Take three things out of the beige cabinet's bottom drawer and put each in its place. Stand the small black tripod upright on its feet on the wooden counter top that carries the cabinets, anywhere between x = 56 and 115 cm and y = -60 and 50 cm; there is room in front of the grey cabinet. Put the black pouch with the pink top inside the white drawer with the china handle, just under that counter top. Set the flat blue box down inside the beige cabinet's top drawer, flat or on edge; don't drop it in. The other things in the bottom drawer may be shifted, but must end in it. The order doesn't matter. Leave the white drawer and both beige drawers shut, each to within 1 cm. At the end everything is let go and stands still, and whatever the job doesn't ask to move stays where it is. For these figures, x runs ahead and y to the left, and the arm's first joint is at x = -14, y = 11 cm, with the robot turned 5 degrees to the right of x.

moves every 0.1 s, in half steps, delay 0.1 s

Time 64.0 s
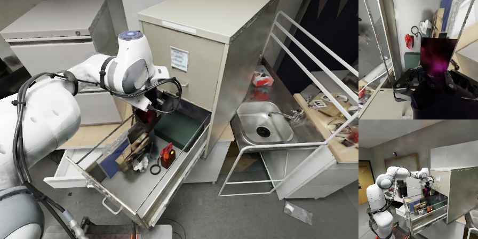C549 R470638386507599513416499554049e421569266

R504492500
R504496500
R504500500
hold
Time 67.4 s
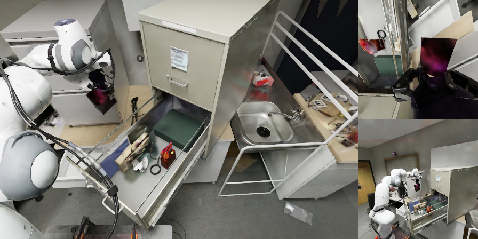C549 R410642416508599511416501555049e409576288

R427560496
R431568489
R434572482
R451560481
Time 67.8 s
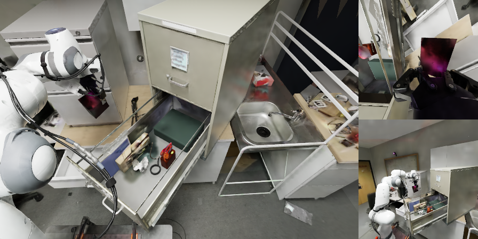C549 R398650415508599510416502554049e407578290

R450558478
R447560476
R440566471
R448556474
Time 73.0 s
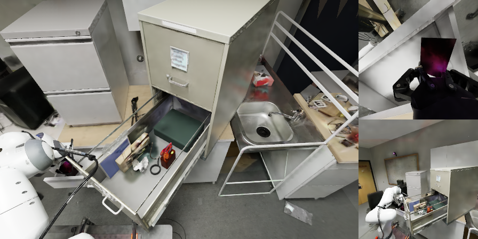C549 R325768390509599510414502550049e369624314

R497514505
R498514503
R498516503
R499518502
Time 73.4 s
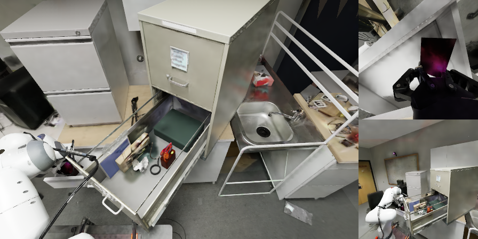C549 R325771391508599511414502550049e369627315

R499516502
R499512502
R499510502
R499510502
R499510502
R499510502
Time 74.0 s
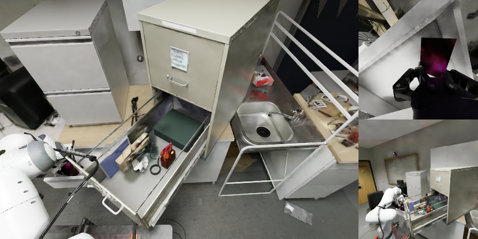C549 R325772391508599511414502550049e369627315

R500512500
R500510500
R500510500
R500510500503502502522
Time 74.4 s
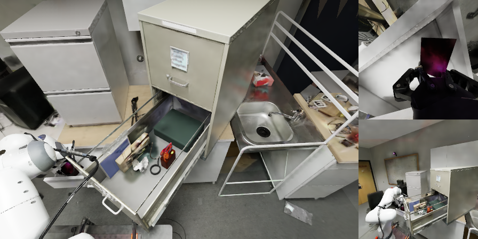C549 R325772391508599511414501550049e369628315

R500510500502502501522
R501510498502502501522
R503508495500502500516
R502502497500502500507
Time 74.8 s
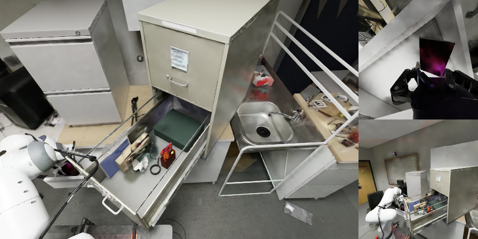C549 R325773391507599512414500551067e368628315

R501496498
R501492498
R501492498
R501492498
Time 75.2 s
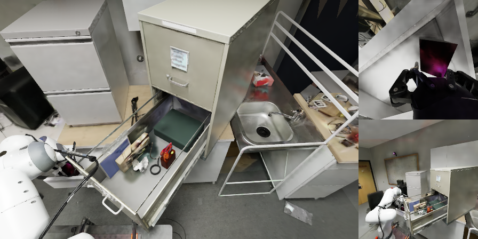C549 R325774391507599513414500552071e368629315

R501492498
R502494497
R502494497
R502460497
R503426495
R505384492
R510352485
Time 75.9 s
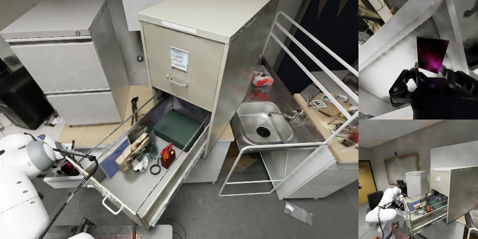C549 R323769393506599514414498552071e369626314

R516346467492498497500
R520352453492494497500
R526400422488480497500
R531444394484466499500
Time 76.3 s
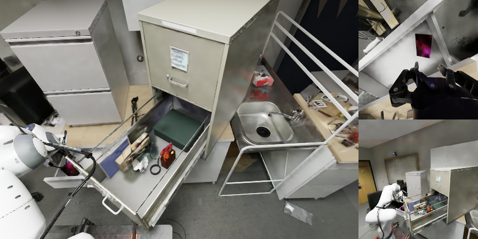C549 R323748394506599515414498552071e372612309

R530482396484466499500
R531502392485462502500
R529506395488460504500
R525506405490462505500
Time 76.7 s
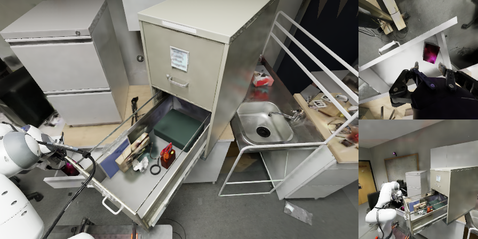C549 R327744381506599510408502539071e375602305

R526502403490458505500
R524498402490456505500
R522496410491458506500
R523500408491456506500
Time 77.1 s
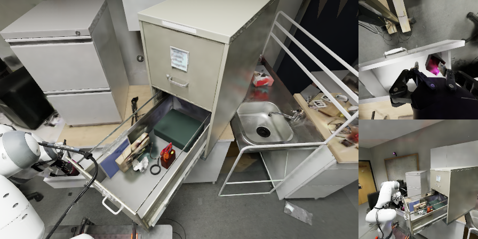C549 R329746368504600505402503522071e378597303

R524504406491454506500
R520502427494462506500
R516512441494468506500
R512522455494472506500
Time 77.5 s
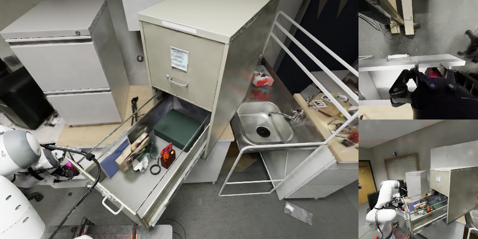C549 R332748356502600502400502504071e381594302

R508548472497478505500
R504570486498484506500
R499580494500488504500
R498584503500492504500
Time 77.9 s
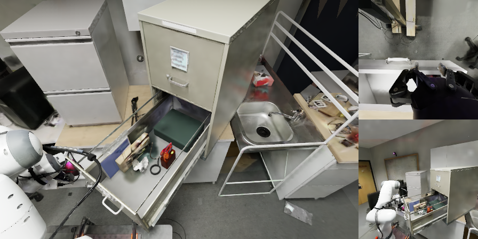C549 R334753351502600500400502497071e381596303

R494578513501492503500
R489568521502492504500
R485558524502492504500
R486550522502492504500
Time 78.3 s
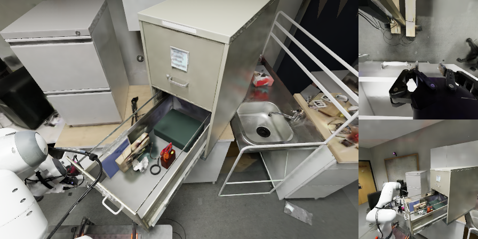C549 R336762350501600499400501496071e379602307

R485542519502492501500
R487538518502492501500
R487534518503492502500
R488534516503494502500
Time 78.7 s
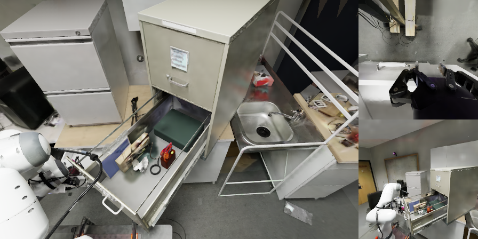C549 R335767351501600499400501496071e377606310

R490534515503494502500
R489530514502494501500
R490524512501494503500
R488518511501494503500
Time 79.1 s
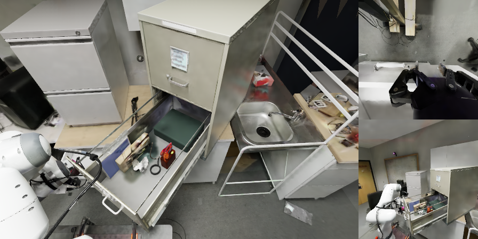C549 R335769352501600499400501496071e376608310

R491514511501494503500
R491512511501494503500
R491512511501494503500
R492512509501494503500
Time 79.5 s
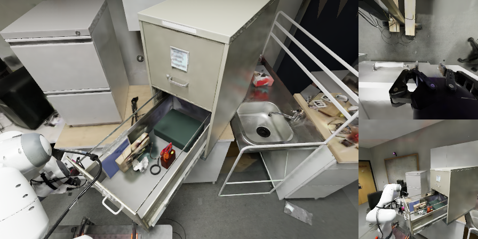C549 R335770353501600499400501495071e376609311

R494510506
R496506502
hold
hold
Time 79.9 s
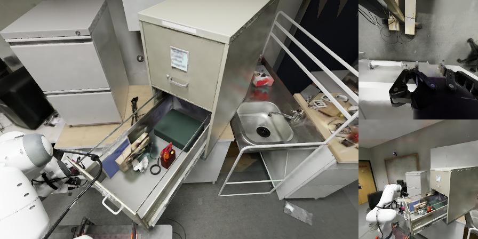C549 R334772354500600500400500493071e376611312

R498496499
R498496496
R498496496
R499496497
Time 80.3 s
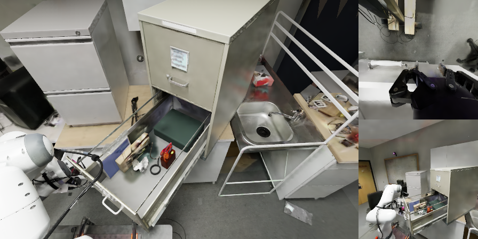C549 R334772354500600500400500493071e376611312

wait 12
R502500497
R502500497
R503500495
R502500501
R502500508
R500500514
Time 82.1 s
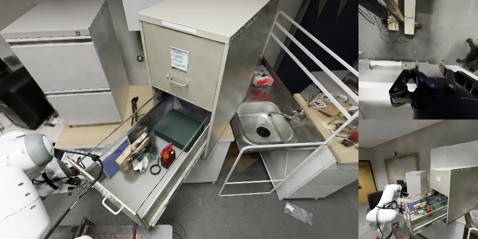C549 R334771354500600500400500493071e376611312

R500500519
R498502522
R496504526
R495506527
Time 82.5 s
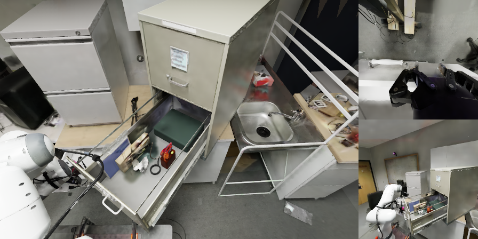C549 R334771355499600500400499493071e377611312

R495508527
R493510529501500498500
R492512535
R491514551510500499500
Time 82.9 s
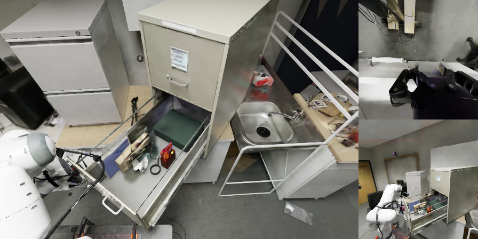C549 R334770357499600500400499493071e377611313

R491516567514500500500
R490518586522500499500
R488520601526500500500
R488522620534500498500
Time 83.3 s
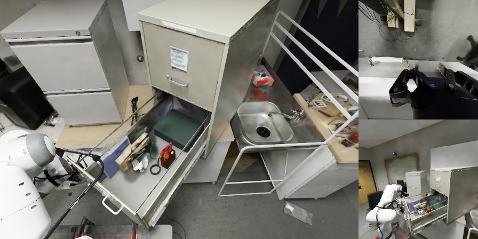C549 R334771360499600503400499493071e376612312

R488522632537500497500
R488522623535500496500
R485524628535500496500
R485524632537498497500
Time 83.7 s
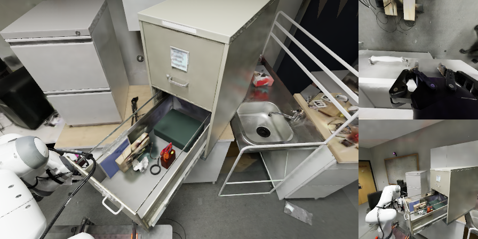C549 R334771372500599516400501494071e370615311

R485524628537498497500
R484524634540498497500
R483524636540498497500
R481522628537498497500
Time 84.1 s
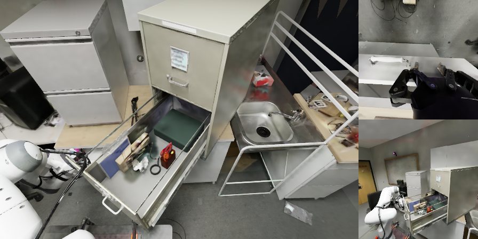C549 R334772385502596529400504495071e364622309

R479522631539498499500
R477520630539498499500
R476520624537498497500
R476518598529498499500
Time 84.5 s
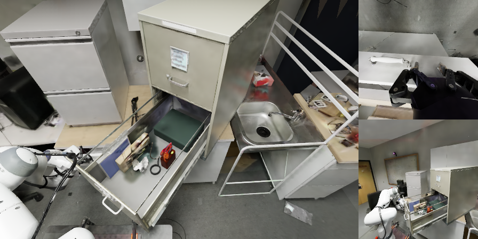C549 R334774399504591542400506495071e358631307

R473516587528498501500
R472514577525498502500
R474510571523498501500
R473510566522498499500
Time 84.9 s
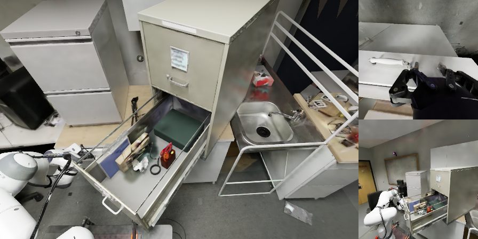C549 R334775408505586550400508496071e355639306

R473510558521496501500
R474508552518496502500
R473508547518496502500
R474508545518498502500
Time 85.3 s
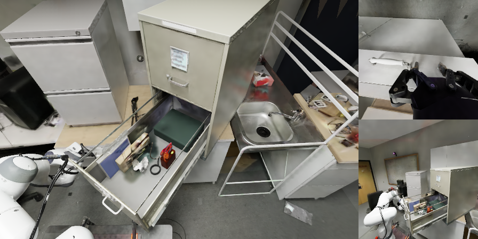C549 R334775413505583555400509496071e354644305

R472508544518498502500
R473508539515498502500
R472508532512496503500
R474506526511496502500
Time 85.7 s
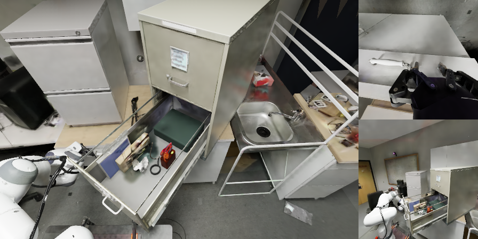C549 R334776416506581558400510497071e353648305

R474504522510496504500
R473504521510496504500
R474504519508496503500
R475504517508496503500
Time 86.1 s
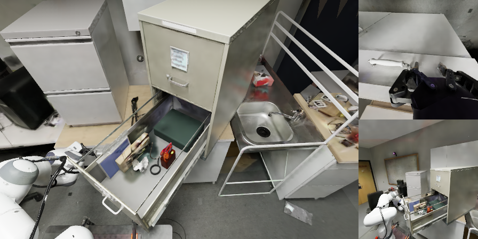C549 R334776417506581559400509497071e353649305

R476502511506498502500
R480500509
R483498508
R487496509
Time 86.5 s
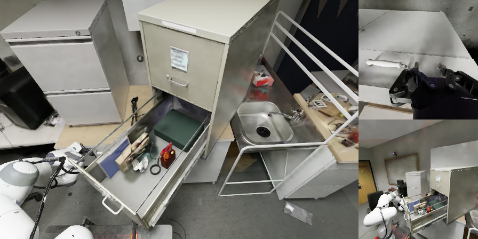C549 R332777418505580560400509496071e352651304

R492496509
R495494508
R497494508
R497494508
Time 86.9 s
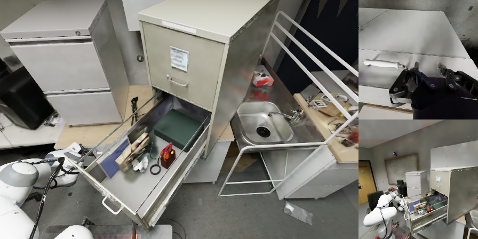C549 R331777418505579561401509496071e352652303

R497494508
R497470482502500501470
R495446456502500501470
R498410428499500502473
R508384401493500500482
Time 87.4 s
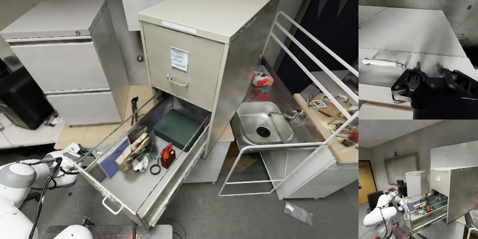C549 R329775417503578563400508494054e351650302

R521360392475498498492
R527394401472498496500
R533384403458490495500
R532370412449484494500
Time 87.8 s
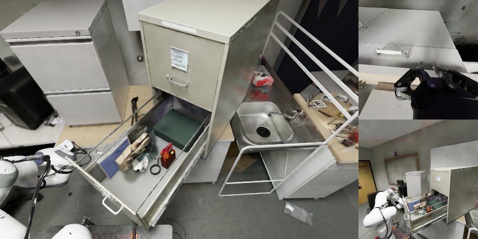C549 R328759412502579561400506495041e350633298

R530346415441480496500
R518368424453480499500
R516356422455476500500
R521362414453472496500
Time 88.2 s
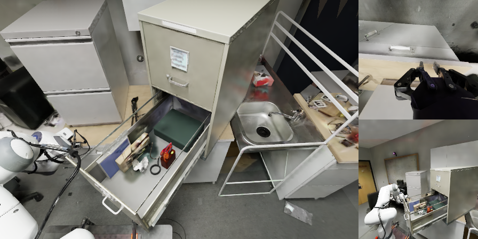C549 R333742409501590544400505492041e368610305

R534366413459470493500
R547356426472470492500
R568354437480470490500
R581360440484472488500
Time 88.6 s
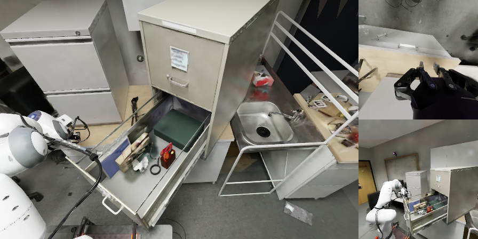C549 R339722407499595530401505483041e384595304

R586364443487472487500
R590364448489472488500
R591366449489470488500
R590366451489470488500
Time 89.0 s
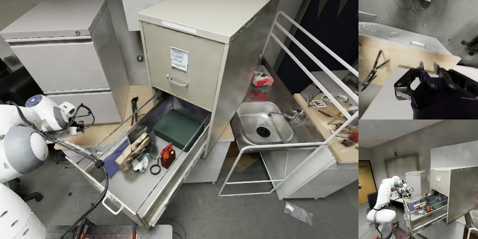C549 R353702409502596528403509476041e394585297

R588366451489470488500
R587368453489470488500
R584370454490472489500
R582370460491472487500
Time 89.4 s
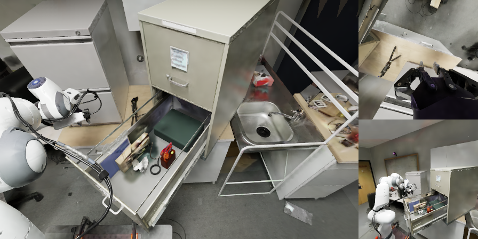C549 R369683410504597526406513468041e401578289

R581370466491472487500
R582370471490472486500
R583370474490472486500
R582372479491472487500
